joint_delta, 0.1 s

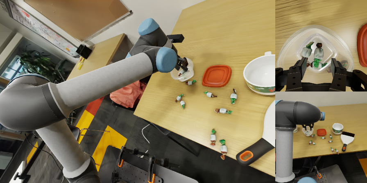R joints -207 -52 88 -125 -90 -3, 661 -186 73, -1 1 -100, -40 -91 0, 43. Camera 241 -516 585, 36 71 -60, 27 -70 -67

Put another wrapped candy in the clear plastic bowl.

R494483497515502491502
